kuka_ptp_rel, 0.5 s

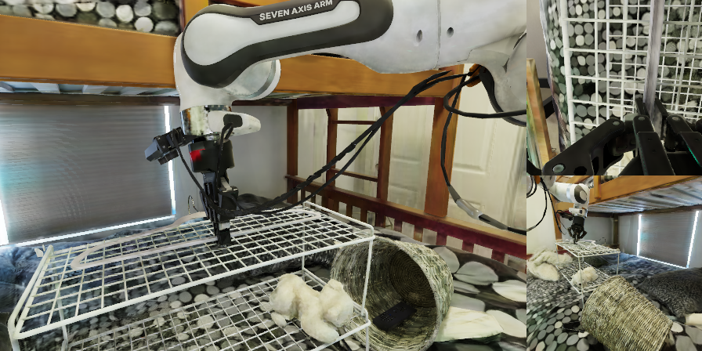R joints 6 27 33 -75 -7 87 129, 527 341 383, -25 0 -97, 97 -3 -25, 11. Camera 82 521 593, 84 -50 -21, -51 -86 -1

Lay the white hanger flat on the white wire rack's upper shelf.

PTP_REL {A1 -0.18, A2 -0.18, A3 0.25, A4 0.32, A5 0.05, A6 -0.23, A7 0.03}
GRIP(48.3)
